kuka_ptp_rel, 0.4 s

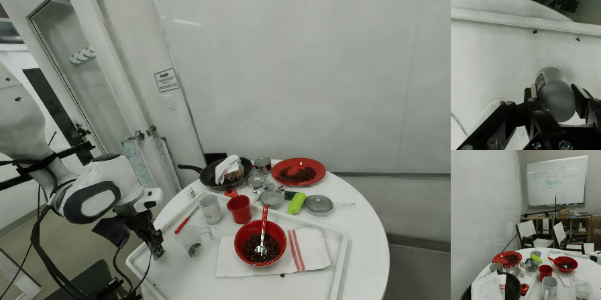R joints 7 8 8 -164 2 172 -1, 333 90 100, 0 0 -100, -24 97 0, 38. Camera 290 -461 566, 57 72 -39, 70 -68 -24

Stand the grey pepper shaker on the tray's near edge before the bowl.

PTP_REL {A1 -8.64, A2 -6.76, A3 -8.13, A4 1.90, A5 -1.66, A6 -8.49, A7 -0.47}
GRIP(0.0)
